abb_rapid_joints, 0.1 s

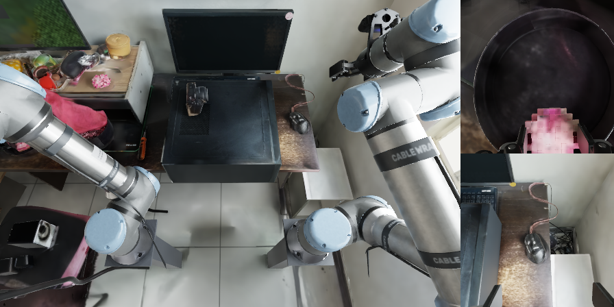R joints -72 -54 -111 -77 81 16, 379 -382 431, 49 -1 -87, -1 -100 1, 88. L joints -22 -116 -103 -41 83 38, 392 846 59, 18 10 -98, 49 -87 0, 53. Camera -143 -40 926, 49 0 -87, -1 -100 0
T_ROB_R: MoveAbsJ [-72.1,-53.8,-111.2,-77.0,81.1,15.5], vmax, fine, tool0;
T_ROB_R: g_MoveTo 87.6;
T_ROB_L: MoveAbsJ [-21.9,-116.4,-103.0,-41.2,82.7,37.8], vmax, fine, tool0;
T_ROB_L: g_MoveTo 52.6;

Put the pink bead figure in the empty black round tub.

T_ROB_L: MoveAbsJ [-22.0,-119.0,-104.2,-37.5,82.7,37.7], vmax, fine, tool0;
T_ROB_L: g_MoveTo 12.9;
